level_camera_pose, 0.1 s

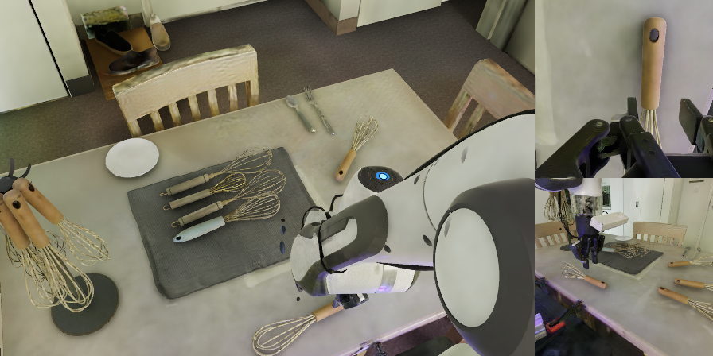R 128 866 414, -10 99 -3, 47 2 -88, 41. Camera 958, 0 77 63, 100 0 0
R532716354490599497547502412041

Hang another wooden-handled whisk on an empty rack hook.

R533726353492600496548500412041
